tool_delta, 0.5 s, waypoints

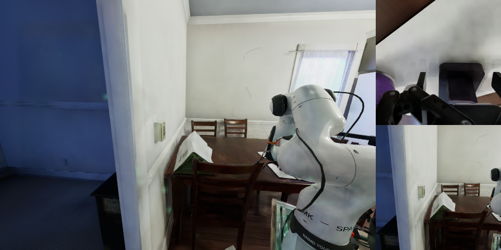R 774 544 884, 35 88 33, -69 0 72, 88. Camera 570, 0 22 98, 100 -2 0

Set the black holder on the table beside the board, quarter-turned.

R493504514500497500460
